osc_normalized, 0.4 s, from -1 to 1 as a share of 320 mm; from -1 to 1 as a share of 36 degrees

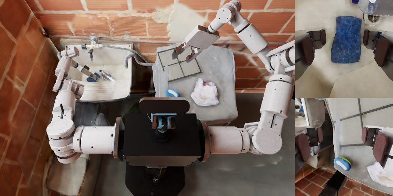R 612 -169 194, 9 41 -91, 6 -91 -40, 101. L 751 564 -219, 28 -19 -94, -61 -79 -3, 100. Camera -199 45 1152, 47 1 -88, 0 -100 -1

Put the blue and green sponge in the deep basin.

[0.000, 0.000, 0.000, 0.000, 0.000, 0.000, -1.00, 0.005, 0.007, -0.011, 0.001, -0.002, 0.001, -0.99]
